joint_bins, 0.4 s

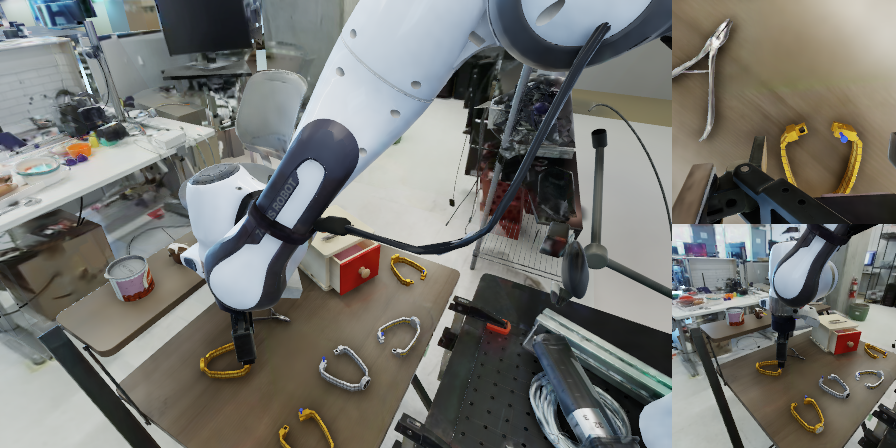R joints 7 50 3 -98 -6 149 -31, 640 123 45, -1 0 -100, -71 71 1, 89. Camera 272 421 611, 43 -71 -56, -86 -52 0

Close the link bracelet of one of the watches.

128 128 128 128 128 128 128 255
